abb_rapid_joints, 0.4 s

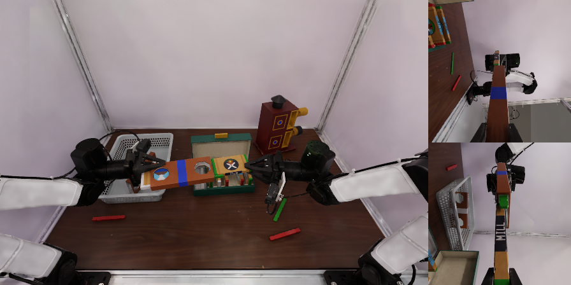R joints 32 87 30 58 -53 -93, 240 -93 220, 9 100 2, -8 -1 100, 12. L joints -17 76 25 51 66 -84, 242 163 228, 12 -99 0, -10 -1 99, 21. Camera -176 10 659, 77 0 -63, 0 -100 0
T_ROB_R: MoveAbsJ [31.7,87.1,30.5,58.3,-53.1,-93.1], vmax, fine, tool0;
T_ROB_R: g_MoveTo 12.0;
T_ROB_L: MoveAbsJ [-17.1,76.0,25.2,51.1,65.7,-84.2], vmax, fine, tool0;
T_ROB_L: g_MoveTo 20.9;

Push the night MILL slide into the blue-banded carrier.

T_ROB_R: MoveAbsJ [31.7,87.9,31.0,58.5,-53.0,-93.0], vmax, fine, tool0;
T_ROB_R: g_MoveTo 0.0;
T_ROB_L: MoveAbsJ [-16.4,77.8,26.0,51.3,66.2,-83.8], vmax, fine, tool0;
T_ROB_L: g_MoveTo 0.0;
